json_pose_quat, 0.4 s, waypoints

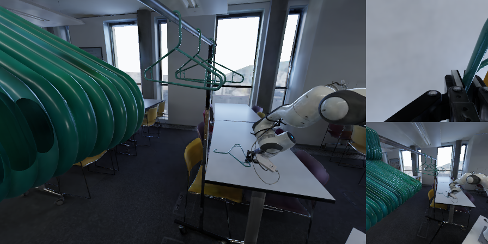R 682 -240 120, 66 -1 -75, 61 59 53, 9. Camera 138 657 681, 79 -54 -29, -56 -83 1
{"arm": {"position": [0.682, -0.240, 0.120], "rotation": [0.318, 0.424, 0.834, 0.154], "gripper": 0.009}}

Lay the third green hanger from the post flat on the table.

{"arm": {"position": [0.709, -0.264, 0.037], "rotation": [0.330, 0.409, 0.841, 0.130], "gripper": 0.000}}
